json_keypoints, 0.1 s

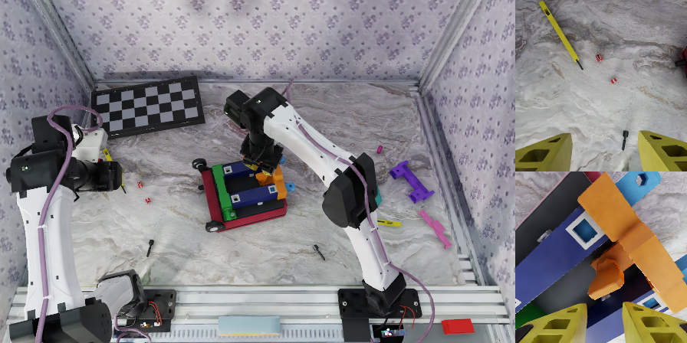R 310 -13 147, 0 0 -100, -42 -91 0, 23. L 226 340 256, 47 1 -88, 2 -100 0, 41. Camera -170 -2 953, 50 0 -86, 0 -100 0
{"right": {"points": [310.0, -12.5, 267.2, 319.1, 6.9, 147.2, 301.2, -32.1, 147.2]}, "left": {"points": [169.9, 339.1, 361.7, 226.6, 309.1, 255.7, 225.3, 370.5, 255.5]}}

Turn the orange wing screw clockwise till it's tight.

{"right": {"points": [310.2, -16.3, 273.2, 307.4, 5.4, 153.2, 313.5, -38.0, 153.3]}, "left": {"points": [169.9, 339.1, 361.9, 226.6, 308.6, 255.9, 225.3, 370.9, 255.7]}}
